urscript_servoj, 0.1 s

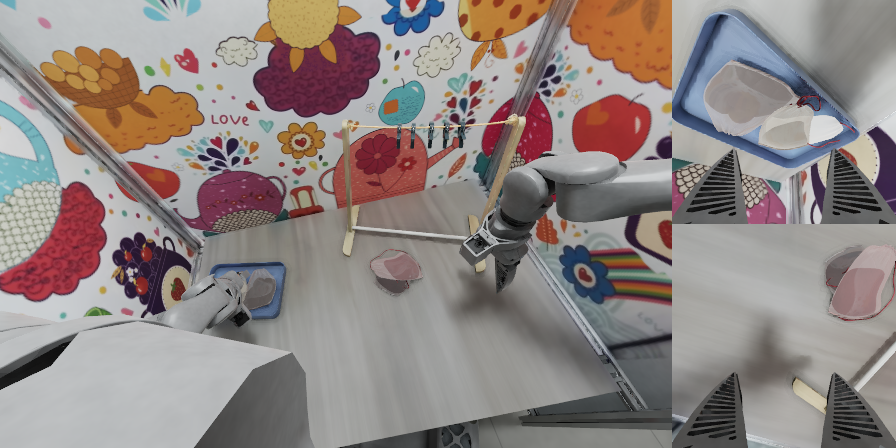R joints 25 -49 -113 -111 -10 -28 59, 431 -165 130, 3 -2 -100, 77 64 1, 118. L joints 99 66 6 -116 81 20 -56, 284 540 85, 36 48 -80, -80 59 -1, 118. Base. Head 15 55. Camera 52 41 818, 55 24 -80, 22 -97 -14
servoj([0.4375, -0.8480, -1.9733, -1.9295, -0.1797, -0.4820, 1.0280]) # right
rq_move(5) # right
servoj([1.7310, 1.1488, 0.1082, -2.0159, 1.4141, 0.3535, -0.9754]) # left
rq_move(4) # left
set_base([0.000, 0.000, 0.0000])
set_head([0.2584, 0.9526])

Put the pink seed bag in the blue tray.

servoj([0.4375, -0.8480, -1.9736, -1.9295, -0.1808, -0.4832, 1.0277]) # right
rq_move(1) # right
servoj([1.6837, 1.1195, 0.1139, -2.0309, 1.3664, 0.3769, -1.0095]) # left
rq_move(1) # left
set_base([0.000, 0.000, 0.0007])
